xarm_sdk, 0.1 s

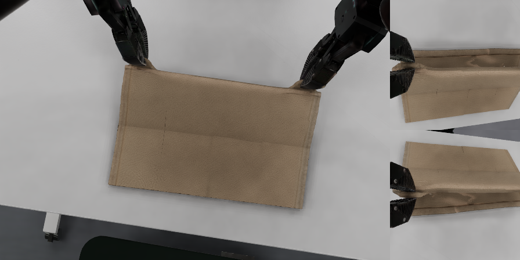R 494 -134 88, -38 34 -86, 91 1 -40, 9. L 490 149 86, -37 -34 -86, -91 -2 40, 9. Camera 148 -2 841, 29 5 -95, 17 -99 0
right.set_servo_cartesian([494.4, -134.0, 87.7, -154.8, -18.3, 82.2])
right.set_gripper_position(80)
left.set_servo_cartesian([490.0, 149.0, 86.3, 154.9, -17.9, -80.8])
left.set_gripper_position(82)

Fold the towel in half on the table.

right.set_servo_cartesian([494.1, -134.0, 85.2, -155.3, -18.3, 82.4])
right.set_gripper_position(231)
left.set_servo_cartesian([491.6, 150.3, 85.0, 154.9, -17.9, -80.8])
left.set_gripper_position(223)
